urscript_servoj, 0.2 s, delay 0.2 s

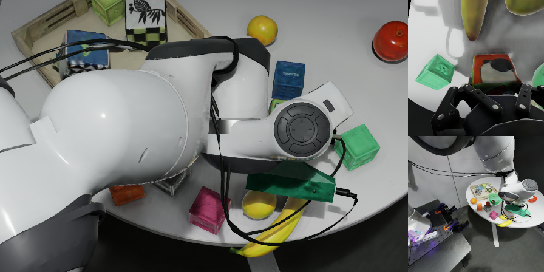R joints -36 55 12 -90 35 161 -79, 690 -308 50, 45 14 -88, -30 95 0, 77. Camera 172 -415 1003, 40 22 -89, 48 -88 0
servoj([-0.6316, 0.9585, 0.2129, -1.5779, 0.6116, 2.8113, -1.3732])
rq_move(21)

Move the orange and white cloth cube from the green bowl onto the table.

servoj([-0.6393, 0.9083, 0.2127, -1.6198, 0.6126, 2.8027, -1.3696])
rq_move(0)
